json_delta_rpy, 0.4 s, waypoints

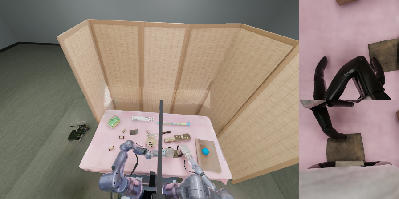R 357 -251 16, -7 52 -85, 99 14 1, 49, tips -11 90 121, -24 131 139, -28 80 91, -40 81 72, -56 80 65. L 340 -139 17, 1 10 -100, 2 -99 -10, 97, tips 38 69 132, 49 153 131, 42 81 77, 52 80 59, 66 80 48. Camera -103 27 1233, 69 4 -72, 8 -100 2

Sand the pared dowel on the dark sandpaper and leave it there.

{"right": {"position": {"x": -5.4, "y": 16.7, "z": -1.2}, "rotation": {"roll": 0.0, "pitch": 0.0, "yaw": 0.1}, "grip": 0.29, "thumb": {"thumb_x": -0.1, "thumb_y": -0.2, "thumb_z": 0.2}, "index": {"index_x": 0.0, "index_y": 0.1, "index_z": 0.0}, "middle": {"middle_x": 0.0, "middle_y": 0.0, "middle_z": 0.1}}, "left": {"position": {"x": -1.1, "y": 1.2, "z": -1.6}, "rotation": {"roll": 0.3, "pitch": 0.1, "yaw": -0.2}, "grip": 1.00, "thumb": {"thumb_x": -0.1, "thumb_y": 0.8, "thumb_z": -0.3}, "middle": {"middle_x": 0.0, "middle_y": 0.0, "middle_z": -0.1}}}
